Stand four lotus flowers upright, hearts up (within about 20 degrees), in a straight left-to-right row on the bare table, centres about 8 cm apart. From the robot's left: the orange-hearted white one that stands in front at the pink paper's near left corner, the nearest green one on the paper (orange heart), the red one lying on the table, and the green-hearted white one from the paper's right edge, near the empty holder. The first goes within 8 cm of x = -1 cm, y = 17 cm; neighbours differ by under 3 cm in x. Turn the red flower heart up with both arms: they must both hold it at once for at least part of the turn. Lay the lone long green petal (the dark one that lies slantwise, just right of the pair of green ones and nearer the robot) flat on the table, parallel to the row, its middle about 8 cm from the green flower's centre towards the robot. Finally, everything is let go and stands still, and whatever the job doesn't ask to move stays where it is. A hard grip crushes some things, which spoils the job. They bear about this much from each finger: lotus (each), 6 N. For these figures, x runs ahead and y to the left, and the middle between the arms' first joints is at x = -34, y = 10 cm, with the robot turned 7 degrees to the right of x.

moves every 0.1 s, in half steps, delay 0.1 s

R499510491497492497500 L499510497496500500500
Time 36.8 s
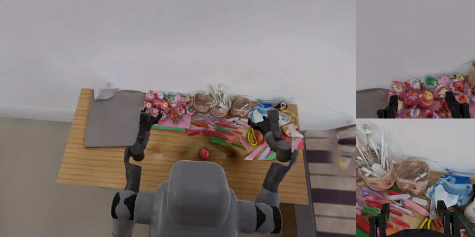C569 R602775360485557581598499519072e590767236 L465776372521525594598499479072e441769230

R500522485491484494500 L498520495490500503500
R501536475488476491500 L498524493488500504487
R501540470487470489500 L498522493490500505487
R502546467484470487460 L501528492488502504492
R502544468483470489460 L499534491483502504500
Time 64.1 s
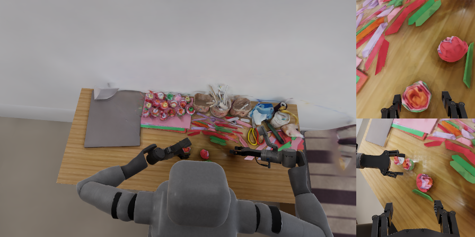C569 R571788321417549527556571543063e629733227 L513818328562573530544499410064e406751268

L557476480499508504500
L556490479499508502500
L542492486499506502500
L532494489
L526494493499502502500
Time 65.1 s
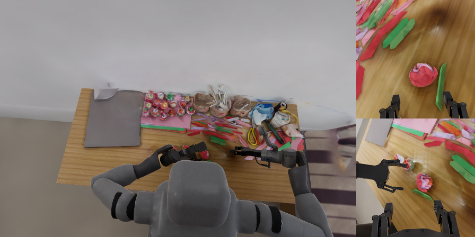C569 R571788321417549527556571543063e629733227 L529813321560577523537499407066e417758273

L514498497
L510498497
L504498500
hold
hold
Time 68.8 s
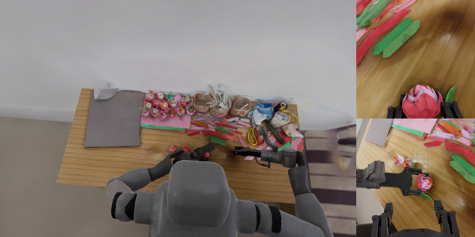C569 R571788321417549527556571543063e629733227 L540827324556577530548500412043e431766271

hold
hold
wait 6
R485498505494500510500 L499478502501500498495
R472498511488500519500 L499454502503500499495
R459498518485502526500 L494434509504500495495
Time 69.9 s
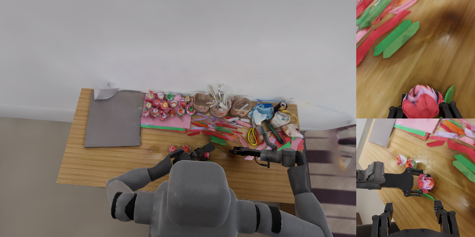C569 R568788322414545525551576540063e628735229 L540823324556577531548500412039e430766271

R453496522484502530500 L493428512506502490495
R468496515490500520500 L493454512505502493495
R470496516493500519500 L490454513507504492509
R459494518487502527500e486524531 L486440518510504487500
R466498515489502522500e492514525 L487452516509502488500
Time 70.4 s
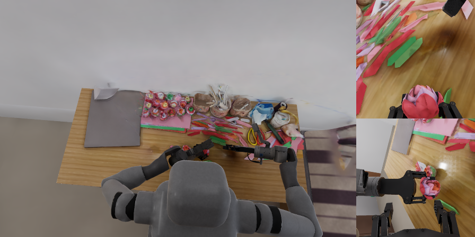C569 R559787325407529522535589531063e624743235 L538811327562571533546501411039e425763272

R469500514489500517500 L487452516509504488500
R459496518486502525500 L484442519511506483500
R467496513490502520500 L483454521509504488500
R471498512491500518500 L485464516508504490500
R471496514490500520500e493508529 L488458515509504488500
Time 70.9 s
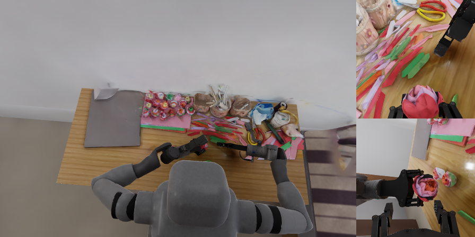C569 R551787329403514521518596520063e620749241 L535798331571561536543503410039e416758272

R469498514490500520500e495506528 L485462516508502490500
R480502507494500510500 L491472512507502492500
R482498508496500511500 L493478508505502493500
R484498507494500509500 L493480506504502495500
R487498506495500507500e503496514 L493482506504502495500
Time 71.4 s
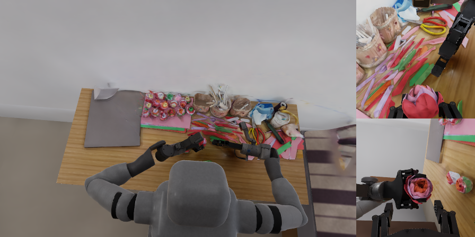C569 R545787331402502521505599514063e618751245 L533791334576553538541505409039e411755272

R490496505497500507500e507492516 L494484504
R492502503498500506500 L494486504501502496500
R490500505498500506500 L497486503502502494500
R490498505498500506500 L496488505
R491496505498500506500 L497490503503500499500
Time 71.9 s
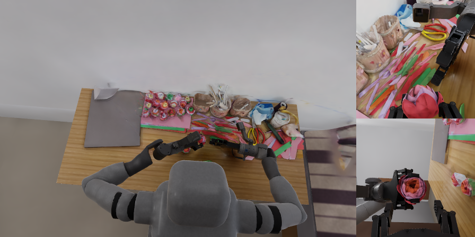C569 R542787332402497521499599511063e617751248 L531787336579549538540506409039e409753271

R495498502e507492509 L497492501
R497498501e510490508 L498496499
hold
hold
hold
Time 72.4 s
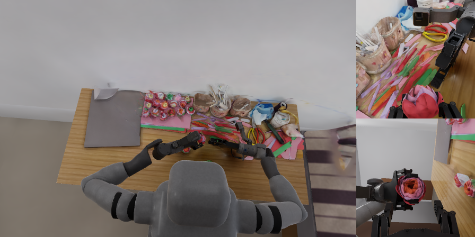C569 R541786332402496521498599510063e617751249 L531786336579548538540506409039e409753271

hold
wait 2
R477498504
R460496508
R456492508
R474496505
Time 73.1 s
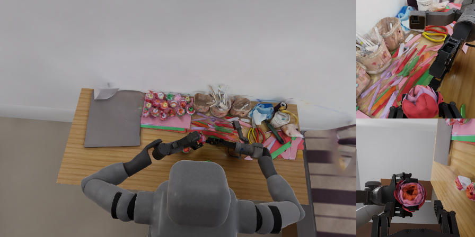C569 R536786334402496521498600510063e616752250 L531786336579548538540506409039e409753271

R479496505
R479496505e503496510
R479494505e505494510
R484500502
R486498503
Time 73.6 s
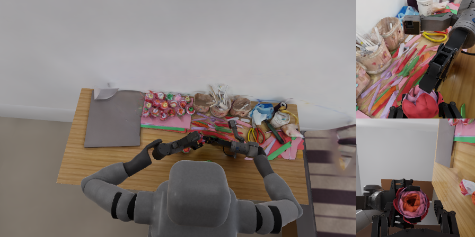C569 R531786335402496521498600510063e615753252 L531786336579548538540506409039e409753271

R485498500
R485498500
R488498502
R496498500500500500495e506494507
R498498499500500500495e509492506
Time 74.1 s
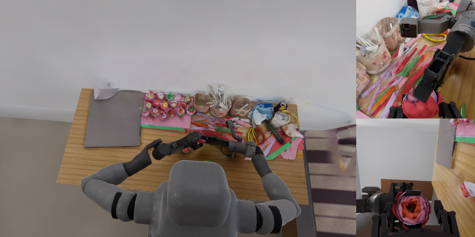C569 R528785335402495522497600509062e614754252 L531786336579548538540506409039e409753271

R498500499500500500495
R498500499500500500495
R500500500500500500495
R500500500500500500495
R500500500500500500495
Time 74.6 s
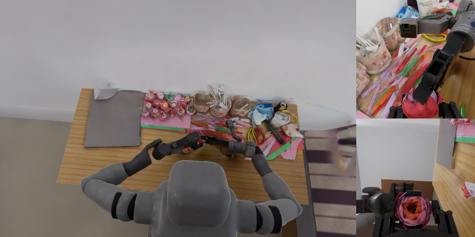C569 R528785335402496522498600510054e614753253 L531786336579548538540506409039e409753271

R500500500500500500495
R500500500500500500495
R500500500500500500495
R500500500500500500495
R500500500500500500495
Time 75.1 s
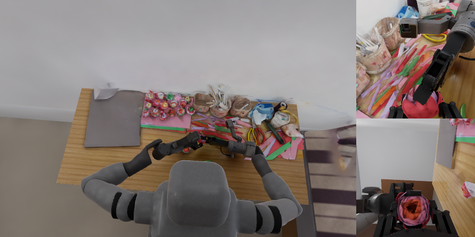C569 R528785335402496521498600509046e614753253 L531786336579548538540506409039e409753271

R500500500500500500495
hold
hold
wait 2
R500500500506500490495 L499500502506500490500
R500500500512500481509 L499500502512500479500
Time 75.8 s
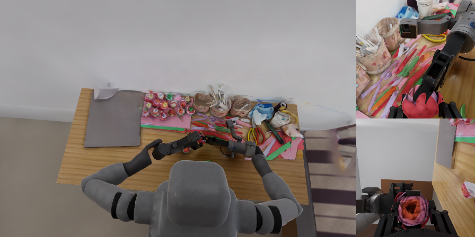C569 R528785336402497522499599510043e615753252 L531786336580546539540507409039e408753271

R499502497513498477500 L499504497513500477500
R500504496513498477500 L500506496512500479500
R501502496515500478500 L499506497512500479500
R500502496516500476500 L499506497511500478500
R501502498516500476500 L499506497511500478500
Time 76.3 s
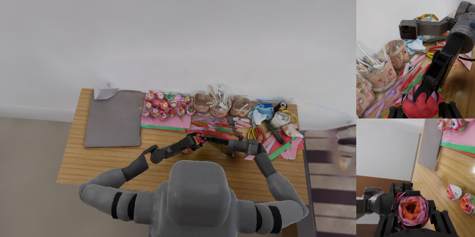C569 R528786336404515522521595524043e619749250 L531785336588521543542511410039e407753264

R501500498515500478500 L501504498512500479500
R501500498513500477500 L501506498512500479500
R501500498513500477500 L500506500513500477500
R501500498515500478500 L500506500513500477500
R501500498515500478500 L500508500512500479500
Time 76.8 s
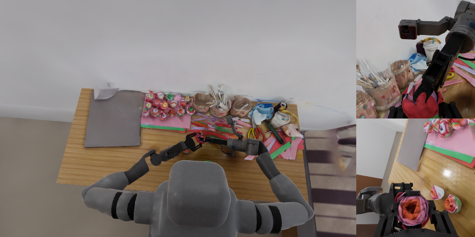C569 R528786336408530525538586535043e622746249 L531784336590498544544514411039e410757262

R501500498515500478500 L502508501512498479500
R501500498515498478500 L502506501511498478500
R501498498508498486500 L500508500505500487500
L502508501
R500496500 L501506503
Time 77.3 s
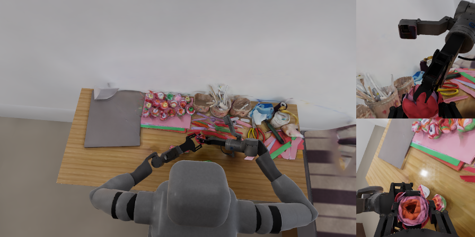C569 R529787336414543528551574543043e624744248 L531784336588480543546515413039e417762261

R499496502 L499504502
R497496501 L499504502
R498496499 L499504502
R500496500 L499504502
L499504502
L500504500
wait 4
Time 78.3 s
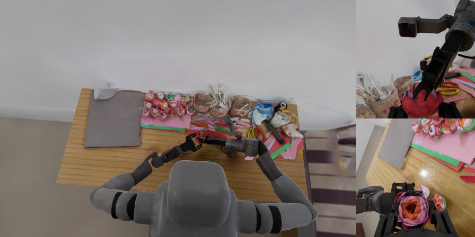C569 R529786336414543528551574544043e624743248 L531784336588480543546515413039e417762261

L500500500500500500523
L500500500500500500523
R502504501 L501496498500500500515
R502506501 L501494498
R502506501 L501494498
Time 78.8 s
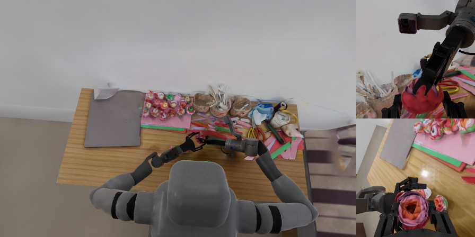C569 R528785336414542528551574544043e624743248 L531785336588481544546515413061e417761261

R502504501
hold
L475504488
L448510473
L444516472
L445512498
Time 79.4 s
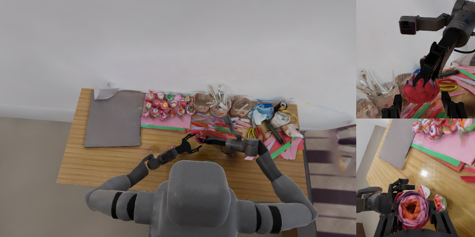C569 R528786336414542528551574544043e624743248 L525786333588481543546515413061e413759259

L438510521
L440512528
R500506500503500497500 L460512547499500508500
R501514498506500491500 L475510563495500513500
R500512496506500491500 L478504567495500513500
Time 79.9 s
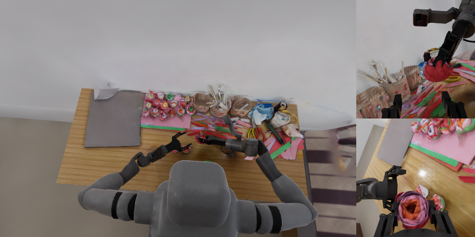C569 R529788336416545529554571545043e624743247 L512789340589485544546514412061e407754262

R501516496510500487500 L489510560491502522500
R504526495514500482500 L499518558488504532500
R501528492514500480500 L504510555487504534500
R501530492513500477500 L505510553485504533500
R499528491515500478500 L505508553485504533500e503490536
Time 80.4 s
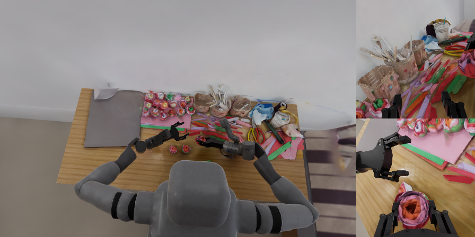C569 R530794335423554535564557551043e625743246 L511794353590512542540514409061e405750270

R501528492515498478500 L505510553487504534500e512494541
R500530489513498477500 L508506557488504532500
R500530494515500478500 L508506557486504531500
R497528492514500480500 L508508557486502531500
R497530490512498479500 L508510557485502533500
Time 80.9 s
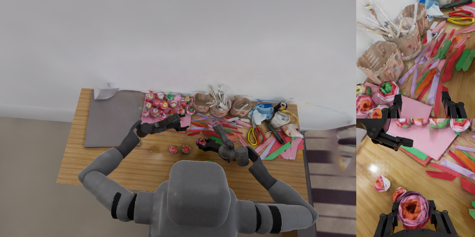C569 R531802334437564543574534558043e624744245 L511800366582546534533511406061e409747282

R497528490514498480500 L508510557485504533500
R499530491514500480500 L507510559487504534500
R497538490512500481500 L507510559485504533500
R497546492512498481500 L508510557485504533500
R498554493510500485500e478524489 L504510555488502530500
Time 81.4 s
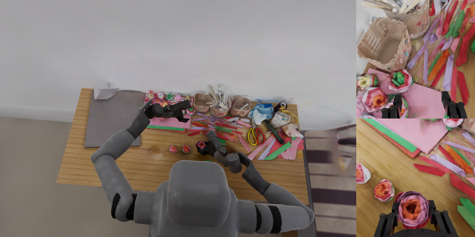C569 R532811333450569552578510561043e622747244 L512805379565573522527505404061e421742300

R498552493506500490500e477524487 L505508547490502526500
R499546491503500493500 L502506537489502522500
R498526495 L502500522496500511500
R499522497 L500502517497500507500
R499522502 L499506514496500509500
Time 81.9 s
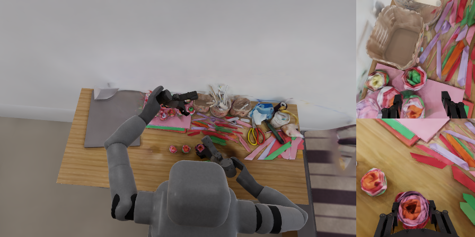C569 R532821332456571556579501562043e618751243 L513808387551585515525502403061e435735312

R500522500 L504500517496500509500
R498516499 L503500514497500507500
R498512499 L502500512497500507500
R498512499 L501502509498500506500
R499512502 L501500509498500506500
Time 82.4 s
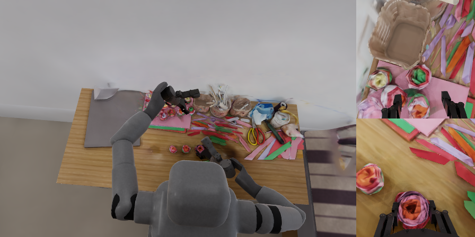C569 R532826332456571556579501562043e616752243 L513809390545589512524500403061e442732315

R499512502 L501502509498500506500
R499506502502500501518 L502498507
R498504499500500500518 L500498504
R498502499500500500512
hold
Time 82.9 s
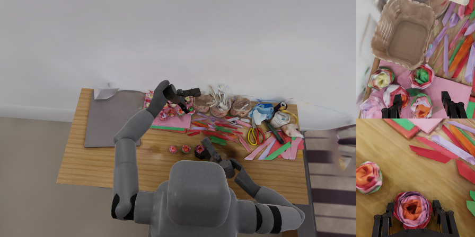C569 R532828332456570556579500562059e616752243 L513809391542590511525500403061e445731317

L502498501
L502498501
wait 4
R505472493
R510442487
R515426482499492497500
R520426478498484495500
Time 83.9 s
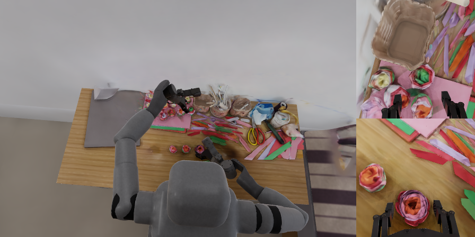C569 R534819329455571554578501563061e620748243 L513809392542590511524500403061e445731317

R522454483499474491500
R518482486498468488500
R522496487496468488461
R521496489496468488461
R523498490496468488474
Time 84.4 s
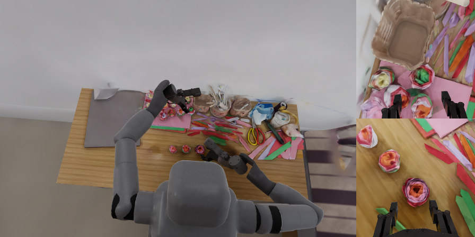C569 R538814324449577538557497582030e628738247 L513809392542590511524500403061e445731317

R521496489498468488492
R523496490498468488500
R521496489496466488500
R521496491496468488500
R520494493498468488500e501490520
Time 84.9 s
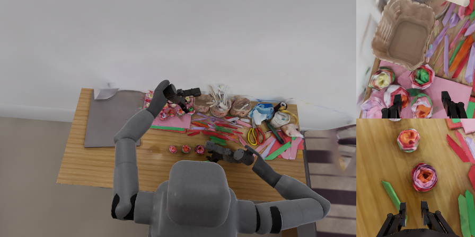C569 R543813320448584519529496596022e631732253 L513809392542590511524500403061e445731317

R519496490497468490500
R516494491497470490500
R512496496498482493500
R508496497498484495500
R509498493498480495500
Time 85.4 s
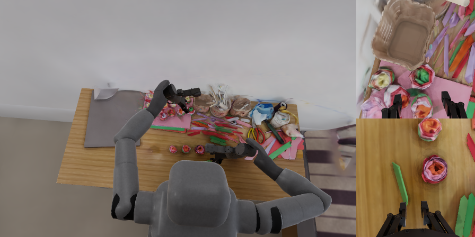C569 R546813317452587505507498600022e631730258 L513809392542590511524500403061e445731317

R510496495498482495500
R508498497498488495500
R505498498500488496500
R507498494498484495500
R509498493498482495500
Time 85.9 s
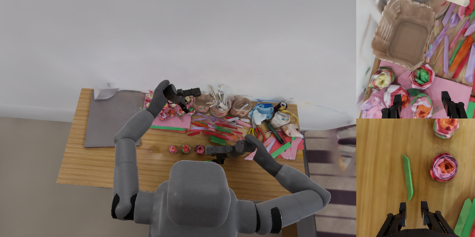C569 R549813315456590497492500600022e631729261 L513809392542590511524500403061e445731317

R504498500501490498500
hold
hold
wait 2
R484516498500500496500
R465534495501500492500
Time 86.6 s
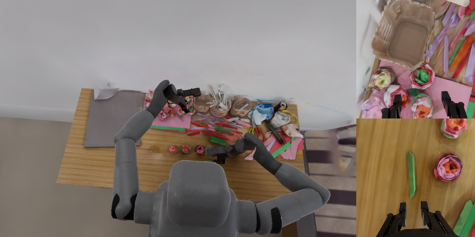C569 R549813314458591494486500599022e630730263 L513809392542590511524500403061e445731317

R448544490501500492500
R447546488500500494500
R451542487498500493500
R473524492
R484524496
